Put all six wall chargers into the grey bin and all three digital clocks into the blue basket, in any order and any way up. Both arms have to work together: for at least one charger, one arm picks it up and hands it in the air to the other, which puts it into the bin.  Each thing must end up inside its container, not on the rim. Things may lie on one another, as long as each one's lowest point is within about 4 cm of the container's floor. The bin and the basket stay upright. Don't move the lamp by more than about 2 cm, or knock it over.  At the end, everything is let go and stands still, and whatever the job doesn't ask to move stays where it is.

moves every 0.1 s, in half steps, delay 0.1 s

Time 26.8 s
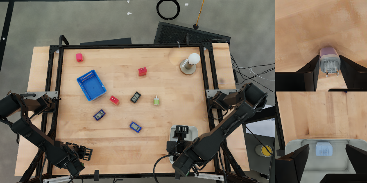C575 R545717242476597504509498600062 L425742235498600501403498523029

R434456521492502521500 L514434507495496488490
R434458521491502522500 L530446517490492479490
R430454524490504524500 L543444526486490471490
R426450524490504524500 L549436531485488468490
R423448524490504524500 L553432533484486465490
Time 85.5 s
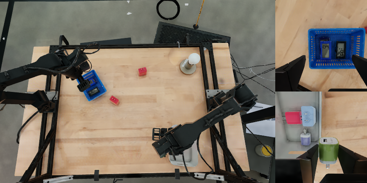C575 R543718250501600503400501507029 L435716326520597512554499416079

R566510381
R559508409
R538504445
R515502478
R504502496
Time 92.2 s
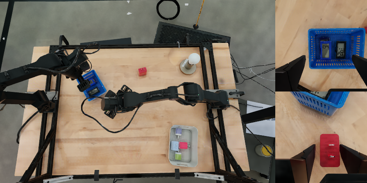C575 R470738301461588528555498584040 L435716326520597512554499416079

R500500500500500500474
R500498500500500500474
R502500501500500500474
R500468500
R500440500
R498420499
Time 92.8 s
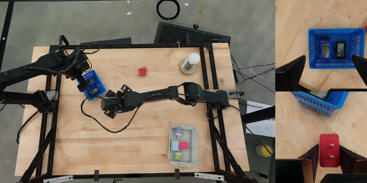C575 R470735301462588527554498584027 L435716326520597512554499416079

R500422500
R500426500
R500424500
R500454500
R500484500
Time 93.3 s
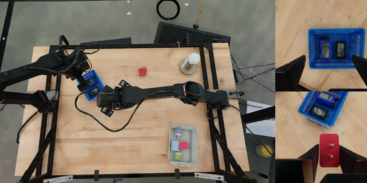C575 R470717301461588527554498584027 L435716326520597512554499416079

hold
hold
hold
R503498490499496497490
R509496469499486497490
R521490435500470496490
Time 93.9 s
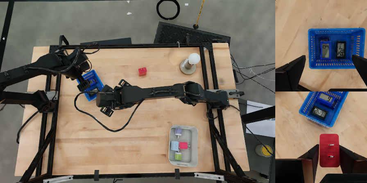C575 R470715300461588527553498585027 L435716326520597512554499416079

R537488402499456493490
R553484379499442493490
R571484361499432493490
R593484352499424493490
R615486349499416493490
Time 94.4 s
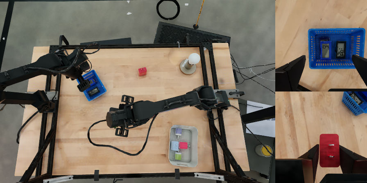C575 R483712272459591507509497600027 L435716326520597512554499416079

R636492355498410495490
R652496368497408496490
R665502383496408498490
R670506404496410500490
R670510423494412504490
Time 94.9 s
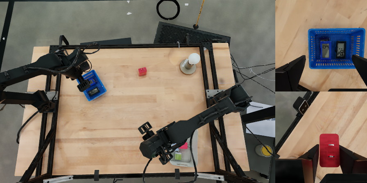C575 R519710239471592475436501577027 L435716326520597512554499416079

R663512442493418505490
R649514460493426505490
R632516476494436504490
R606516488494450504490
R579512494495464502490
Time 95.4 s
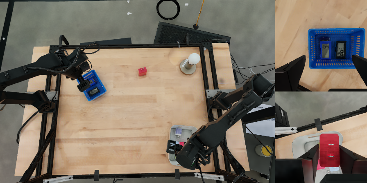C575 R556712227491589456403501523027 L435716326520597512554499416079

R546508498496478503490
R518502500497490501490
R504502500
hold
hold
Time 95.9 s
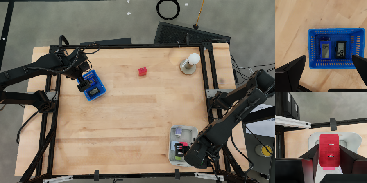C575 R564714226497588453400501509027 L435716326520597512554499416079

hold
R497524496
R493548492500502500490
R496570496
R499574497
R500574500
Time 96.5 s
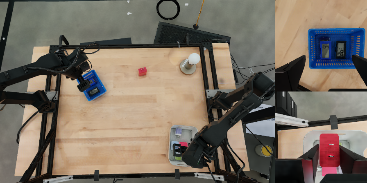C575 R563723226496588453400501510027 L435716326520597512554499416079

R502550501
R502532501
R500524500
R500516500500502500514
R500506500500502500510
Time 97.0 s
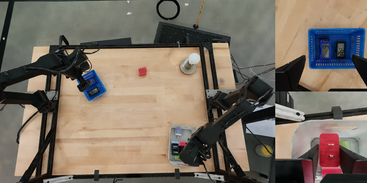C575 R564733226496588453400501510027 L435716326520597512554499416079

R502502501500500500508
hold
hold
hold
R498472499
R500448500
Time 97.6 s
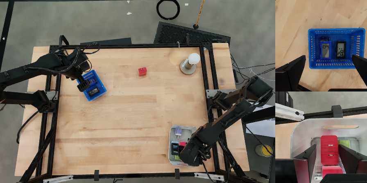C575 R564734226496588453401501510036 L435716326520597512554499416079

R499432497
R500434500
R500454500500500500516
R500476500502500501516
R500490500500500500510
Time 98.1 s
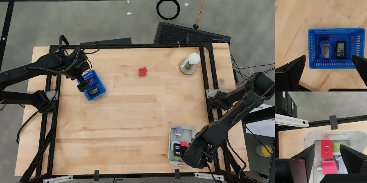C575 R564720226496588453401501510045 L435716326520597512554499416079

R500496500
hold
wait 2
R492500503502502501500
R470498512504508500500
R437494524507518499500
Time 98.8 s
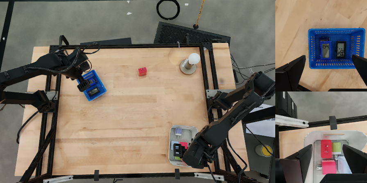C575 R562720226496588453401501512051 L435716326520597512554499416079

R406494541512528499500
R385494561514536498500
R368494586517542497500
R357496614519548494500
R359496640518550491500
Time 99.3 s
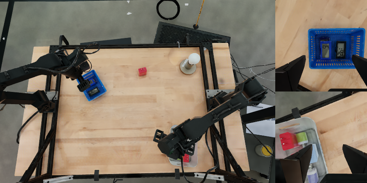C575 R536718241486593467408500540051 L435716326520597512554499416079

R369500665519552489500
R385504688518554487500
R406506703519554485500
R432510714515552483500
R462514713513550482500
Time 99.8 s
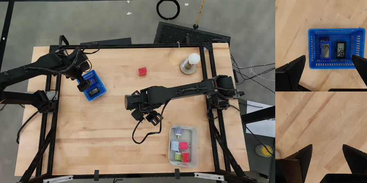C575 R508719286487598488436501577051 L435716326520597512554499416079

R486514705512546481500
R506514686509542482500
R519514661505534485500
R525512630504528488500
R526510596503520490500
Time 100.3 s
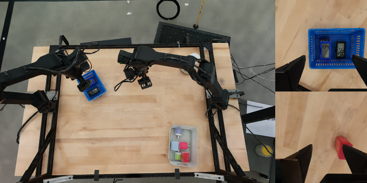C575 R507723333500600498468501595051 L435716326520597512554499416079

R517504555501512494500
R505502521
hold
hold
hold
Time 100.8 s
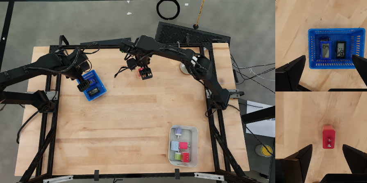C575 R510724343504600499475502597051 L435716326520597512554499416079

hold
R499530506
R498560508
R499554506
R501534503
R499526502
R500526500
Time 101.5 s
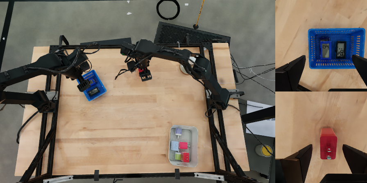C575 R510734344504600499475502597051 L435716326520597512554499416079

R500526500
R502514501500498500460
R500506500500498500460
R500500500500500500461
R500500500500500500474
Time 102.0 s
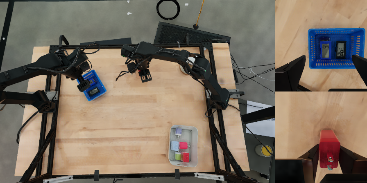C575 R510738344503600499474502596027 L435716326520597512554499416079

R500500500500500500474
R500500500500500500474
R500470500
R500440500
R500422500
R500424500
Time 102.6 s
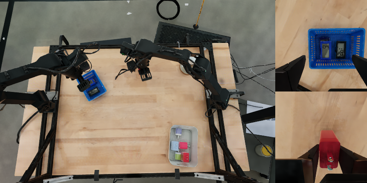C575 R510731344504600499474502596027 L435716326520597512554499416079

R498424499
R500424500
R500454500
R500484500
hold
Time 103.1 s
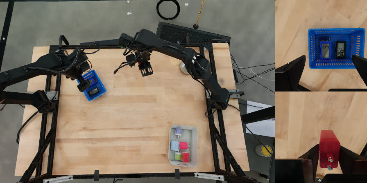C575 R510715344503600499474502596027 L435716326520597512554499416079

hold
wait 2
R497498492
R494496466500492500490
R493490429500482500490
R494484394500472500490
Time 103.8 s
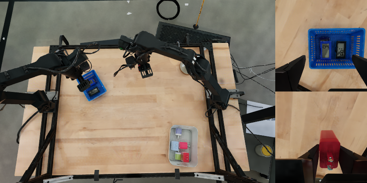C575 R509715339504600499470502596027 L435716326520597512554499416079

R501482367502466501490
R514482344500460500490
R532484331500454500490
R553484325500450500490
R573488329500448500490
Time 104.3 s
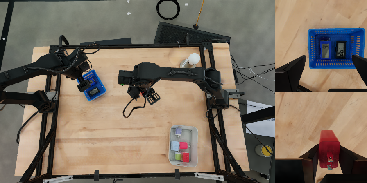C575 R513710303503600501441502580027 L435716326520597512554499416079

R594494337500448500490
R613500353500446500490
R622506375500448500490
R627510397500450500490
R624514421500454500490
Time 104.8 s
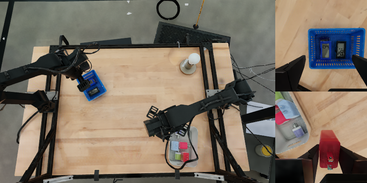C575 R538709266502600502411501545027 L435716326520597512554499416079

R617516444500456500490
R604516462500462500490
R583516476500470500490
R561514485500478500490
R534508494500488500490
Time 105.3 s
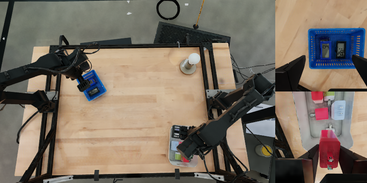C575 R563712254502600502401501514027 L435716326520597512554499416079

R514502498
hold
hold
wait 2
R501528503
R500556504
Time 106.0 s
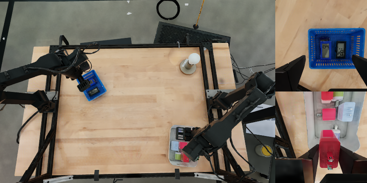C575 R566714254501600502401501510027 L435716326520597512554499416079

R500568504
R499568502
R500568500
R500568500
R500550500
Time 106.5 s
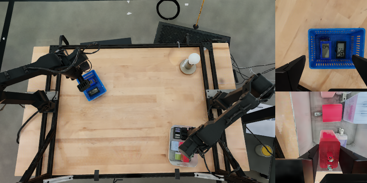C575 R567730254501600502401501510027 L435716326520597512554499416079

R500532500
R498514499500502500514
R498506499500502500510
R500500500500502500508
hold
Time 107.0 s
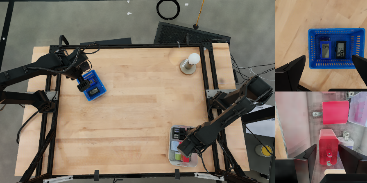C575 R567736254501600502401501511036 L435716326520597512554499416079

hold
hold
R500464500
R500424500
R498404499
R500406500
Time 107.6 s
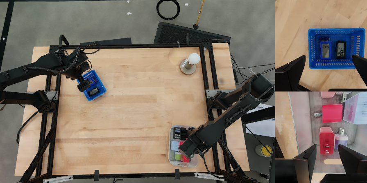C575 R567727254502600502401501511036 L435716326520597512554499416079

R498414499500498500540
R500420500500500500540
R500454500500500500532
R500484500500500500513
hold
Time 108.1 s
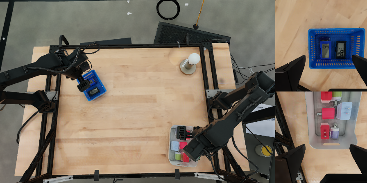C575 R566709254502600502401501511077 L435716326520597512554499416079

hold
hold
hold
hold
hold
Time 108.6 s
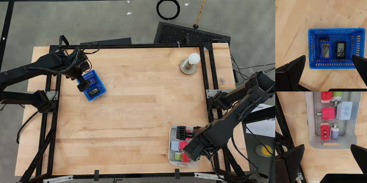C575 R566709254502600502401501511079 L435716326520597512554499416079

hold
hold
hold
hold
hold
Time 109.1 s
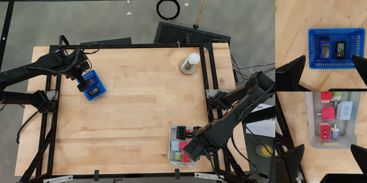C575 R566709254502600502401502511079 L435716326520597512554499416079

hold
hold
hold
hold
hold
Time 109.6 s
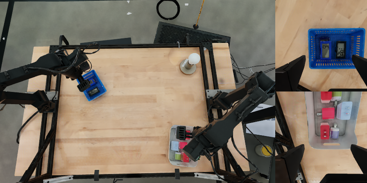C575 R566710254502600502401502511079 L435716326520597512554499416079

done
